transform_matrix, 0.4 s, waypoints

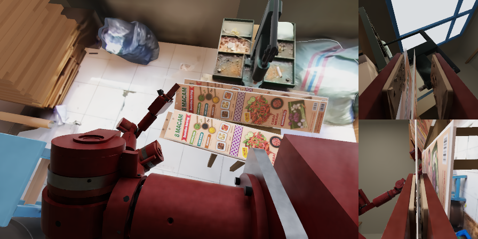R 216 -174 689, 31 95 0, -1 0 -100, 2. L 443 379 714, 69 -60 41, -50 2 87, 20. Camera 27 244 1387, 37 14 -92, 16 -98 -8
right matrix: 0.952 -0.010 0.307 0.216 -0.307 0.002 0.952 -0.174 -0.010 -1.000 -0.001 0.689; gripper: 0.002
left matrix: 0.526 -0.498 0.690 0.443 0.803 0.024 -0.595 0.379 0.280 0.867 0.413 0.714; gripper: 0.020

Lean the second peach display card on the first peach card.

right matrix: 0.949 0.157 0.273 0.267 -0.275 -0.012 0.961 -0.192 0.154 -0.988 0.032 0.699; gripper: 0.000
left matrix: 0.511 -0.496 0.702 0.442 0.803 -0.016 -0.596 0.406 0.307 0.868 0.390 0.717; gripper: 0.018
